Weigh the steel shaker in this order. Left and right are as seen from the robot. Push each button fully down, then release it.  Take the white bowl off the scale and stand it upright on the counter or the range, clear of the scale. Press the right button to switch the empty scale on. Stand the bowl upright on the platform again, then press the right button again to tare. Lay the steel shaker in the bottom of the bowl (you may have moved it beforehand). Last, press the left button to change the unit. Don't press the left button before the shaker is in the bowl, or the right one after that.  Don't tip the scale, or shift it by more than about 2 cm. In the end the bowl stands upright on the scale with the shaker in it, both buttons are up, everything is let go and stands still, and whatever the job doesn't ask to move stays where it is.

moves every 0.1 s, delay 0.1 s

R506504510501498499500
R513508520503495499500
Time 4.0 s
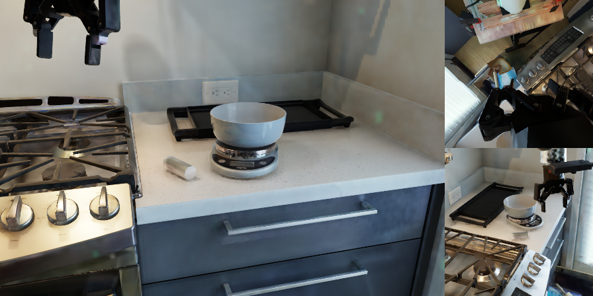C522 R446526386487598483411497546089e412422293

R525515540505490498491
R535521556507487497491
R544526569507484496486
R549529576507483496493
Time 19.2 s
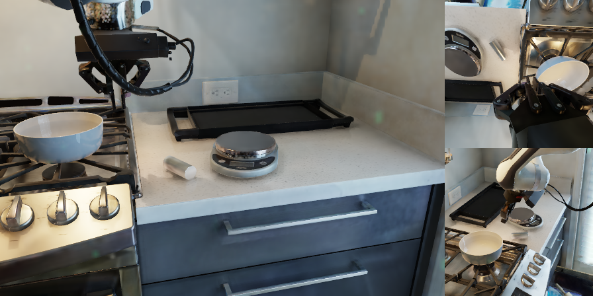C522 R452555447490593535405501470011e424435332

R588509511510498503495
R586513511509498504493
R585515512508498505500
R585521512507498504495
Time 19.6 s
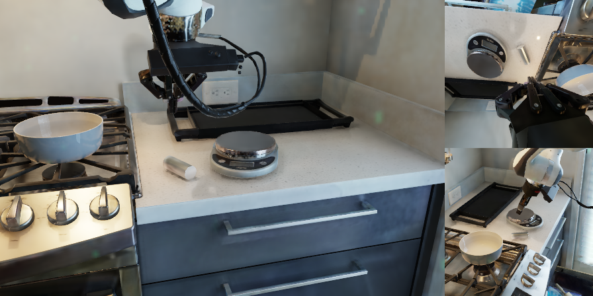C522 R479558448487590542405501468003e436440335

R585525513507498504500
R583534513506499503500
R581540513505500503500
R572546514504501502500
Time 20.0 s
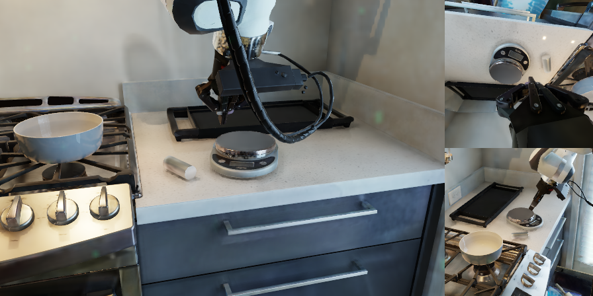C522 R504566448483588544406500465000e449451339

R563550514503501501500
R543546514
R526541512
R514526510
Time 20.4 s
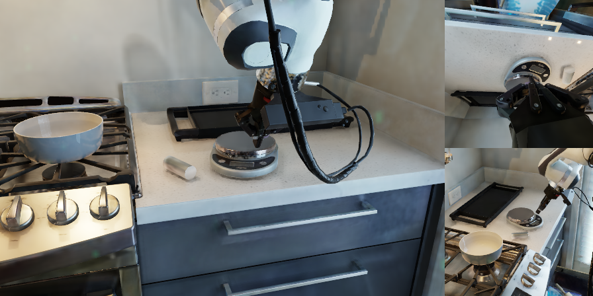C522 R518580451482587546406499466000e459465343

R508512507
R507502505
R506498503
R505499501
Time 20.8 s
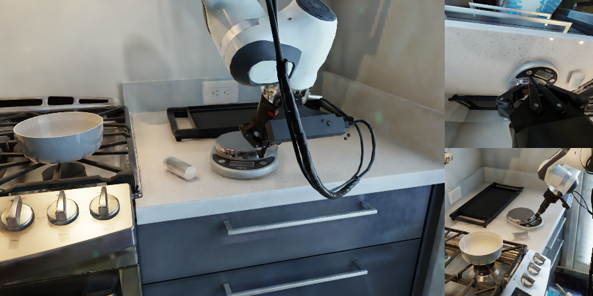C522 R519583453482587547406499465000e461469345

R503501500
R502502499
R502502499
R502502499
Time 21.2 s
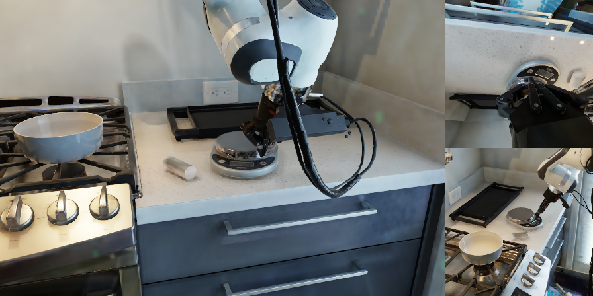C522 R519583453482587547406500465000e461470345

R503501499
R503500499
R503500499
R502500499
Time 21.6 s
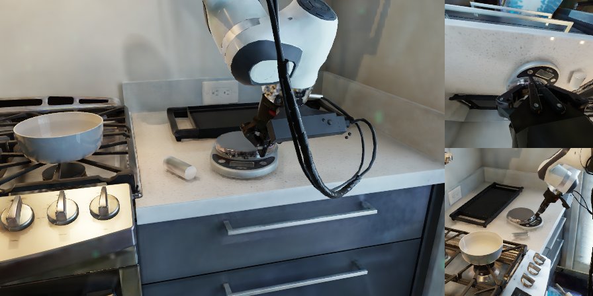C522 R519583453482587547406500465000e461470345

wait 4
R501503500
R501506499
R501508499
R501509499
